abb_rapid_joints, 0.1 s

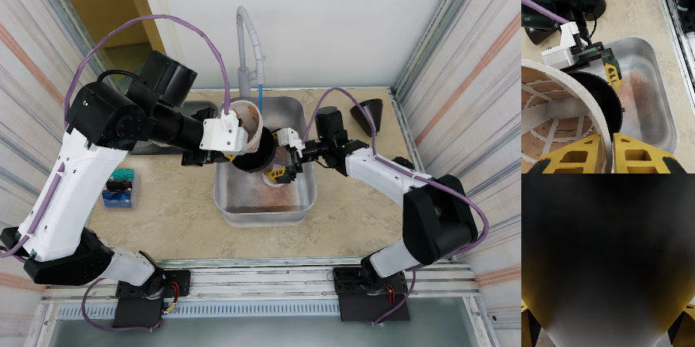R joints 23 89 55 -2 -66 -42, 280 -19 224, -5 97 -24, 99 9 14, 81. L joints -39 85 118 -86 23 55, 197 58 391, 18 -64 -75, -94 12 -33, 3. Camera -119 0 849, 49 0 -87, -1 -100 -1
T_ROB_R: MoveAbsJ [23.5,89.0,55.5,-1.9,-66.2,-42.2], vmax, fine, tool0;
T_ROB_R: g_MoveTo 81.0;
T_ROB_L: MoveAbsJ [-39.3,85.5,118.3,-86.2,23.0,55.4], vmax, fine, tool0;
T_ROB_L: g_MoveTo 3.1;

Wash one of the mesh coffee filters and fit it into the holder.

T_ROB_R: MoveAbsJ [23.0,86.9,53.9,-2.8,-66.7,-41.6], vmax, fine, tool0;
T_ROB_R: g_MoveTo 40.1;
T_ROB_L: MoveAbsJ [-39.9,85.7,118.6,-87.8,21.3,54.5], vmax, fine, tool0;
T_ROB_L: g_MoveTo 0.0;
